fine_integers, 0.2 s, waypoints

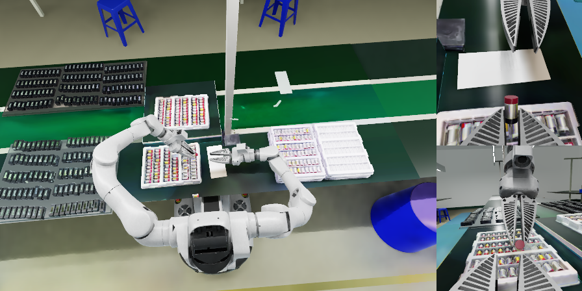R 474 -25 115, 11 98 -14, 99 -12 -7, 28. L 507 89 100, -13 -55 -82, -99 9 10, 17. Camera -183 -22 1393, 49 -3 -87, -8 -100 -1
47443,-2521,11507,-14312,-11970,-11673,2778,50661,8908,9988,17846,-18953,4387,1667

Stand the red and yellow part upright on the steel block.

47351,-2460,11444,-14313,-11965,-11679,2786,49619,6578,10203,17178,-18374,5274,1260
